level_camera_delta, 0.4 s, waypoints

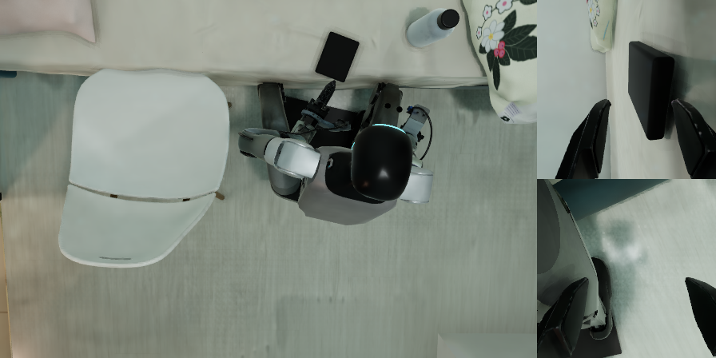R 435 1628 -49, 20 90 39, 90 -2 -43, 78. L 168 1412 64, 52 18 84, -6 98 -18, 48. Camera 1898, -1 99 -14, 100 1 0

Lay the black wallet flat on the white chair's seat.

R500500500 L526523539498501506499
